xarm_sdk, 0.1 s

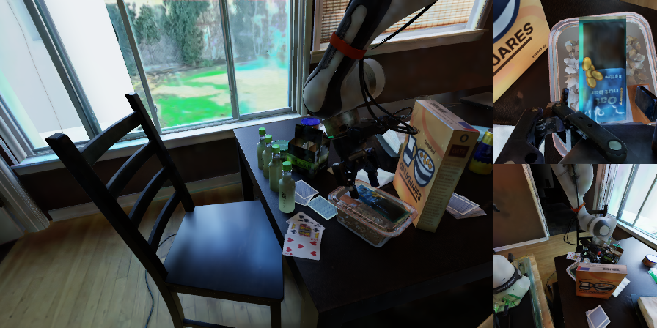R 417 -79 85, -53 -5 -85, -9 100 0, 78. Camera 95 396 514, 78 -33 -53, -44 -89 -8
arm.set_servo_cartesian([417.2, -78.9, 84.6, -179.7, -32.3, -175.0])
arm.set_gripper_position(757)

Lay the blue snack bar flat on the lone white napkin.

arm.set_servo_cartesian([414.8, -78.5, 87.4, -179.9, -32.4, -175.0])
arm.set_gripper_position(764)
